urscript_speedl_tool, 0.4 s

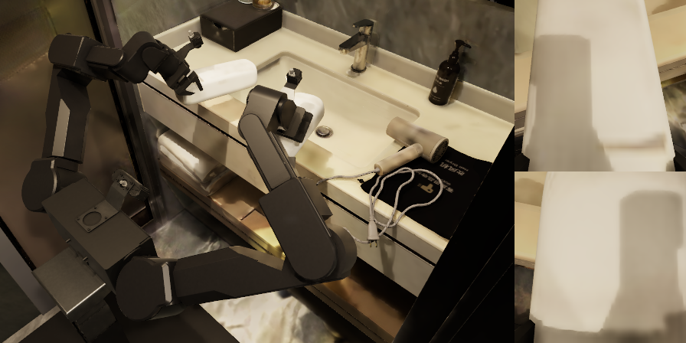R 71 618 750, 30 79 54, 88 0 -48, 77. L -161 620 918, 55 79 29, 47 0 -88, 63. Base. Camera 760, 0 71 70, 100 0 0

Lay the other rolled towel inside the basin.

speedl(in_tool([0.000, 0.000, 0.000, 0.00, 0.00, 0.00]), a=5) # right
rq_move(159) # right
speedl(in_tool([0.000, 0.000, 0.000, 0.00, 0.00, 0.00]), a=5) # left
rq_move(197) # left
set_base([0.043, -0.024, 0.000])
